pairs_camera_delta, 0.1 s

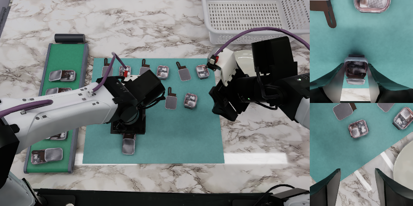R 174 -8 653, -53 -1 85, 57 -75 34, 59. L -72 75 707, -2 17 99, 100 2 2, 38. Camera 704, 1 -40 -92

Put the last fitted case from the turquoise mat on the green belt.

R: position x=+0 y=+0 z=+0 grip=+1 | L: position x=-1 y=-16 z=-35 rotation rx=-1.0 ry=+2.7 rz=+7.3 grip=-10
